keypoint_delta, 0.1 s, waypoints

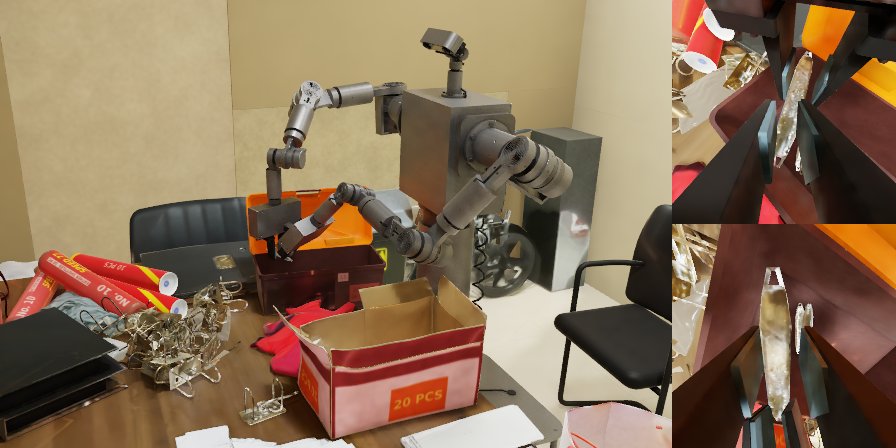R -169 777 1890, 1 100 0, 76 -1 65, 25. L -141 759 1853, -58 74 36, 53 1 85, 15. Camera 934, 0 34 94, 100 0 0

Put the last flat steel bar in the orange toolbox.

R498500499519499515481500483 L500500500492500488508500513
